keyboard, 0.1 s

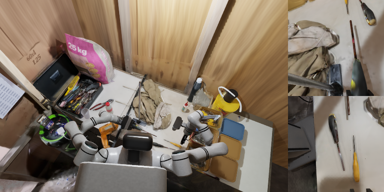R 299 1239 365, -6 99 -16, 44 17 88, 27. L -60 1330 515, 57 82 10, -39 38 -84, 33. Camera 1373, 2 86 51, 100 -2 0

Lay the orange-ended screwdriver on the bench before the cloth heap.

L> f1 x33
